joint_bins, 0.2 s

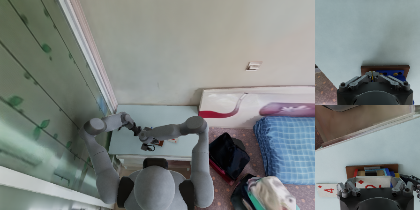R joints 32 86 -86 95 -9 -22 -70, 432 57 80, 28 -8 -96, 29 96 1, 82. L joints -35 -58 115 -70 121 17 -48, 485 132 31, -14 -51 -85, 97 -26 -1, 3. Camera -103 -24 1396, 56 3 -83, 3 -100 -2

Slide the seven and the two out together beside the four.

127 128 129 128 128 128 127 193 128 128 128 128 128 128 128 8
